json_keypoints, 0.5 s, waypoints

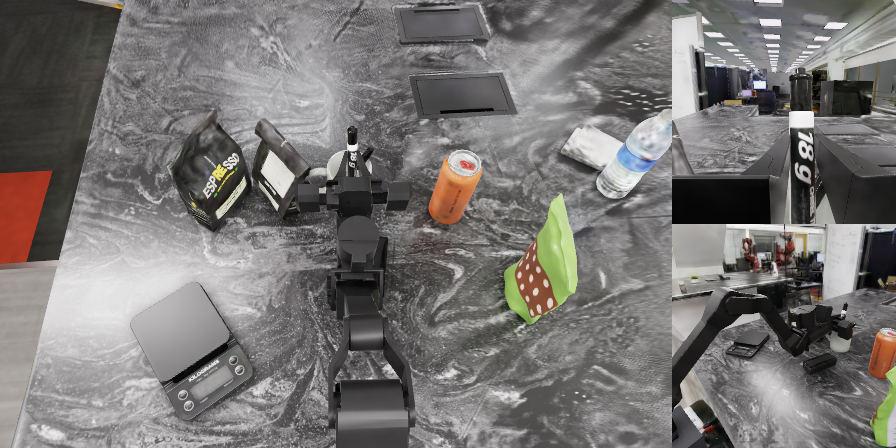R 617 -144 148, 96 -22 17, -22 -97 1, 14. Camera 152 4 767, 48 -13 -87, -24 -97 1
{"arm": {"points": [501.9, -118.1, 127.9, 621.1, -127.6, 147.7, 613.4, -161.0, 148.1]}}

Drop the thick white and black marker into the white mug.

{"arm": {"points": [500.8, -118.2, 112.7, 622.8, -117.6, 130.1, 610.3, -171.8, 130.6]}}
